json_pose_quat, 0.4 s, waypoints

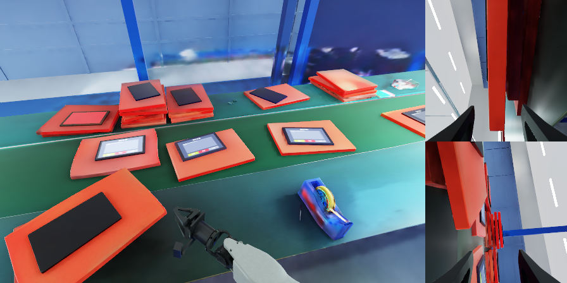R 568 182 112, 59 81 3, 5 -7 100, 44. L 315 455 66, 82 57 0, -1 1 -100, 45. Base. Camera 154 57 750, 79 1 -62, 0 -100 -1
{"right": {"position": [0.568, 0.182, 0.112], "rotation": [0.195, 0.243, 0.652, 0.691], "gripper": 0.044}, "left": {"position": [0.315, 0.455, 0.066], "rotation": [0.628, -0.626, 0.331, -0.322], "gripper": 0.045}, "base": [0.000, 0.000, 0.000]}

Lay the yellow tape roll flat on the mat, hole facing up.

{"right": {"position": [0.577, 0.082, 0.138], "rotation": [0.156, 0.371, 0.586, 0.703], "gripper": 0.046}, "left": {"gripper": 0.046}, "base": [0.000, 0.000, -0.001]}
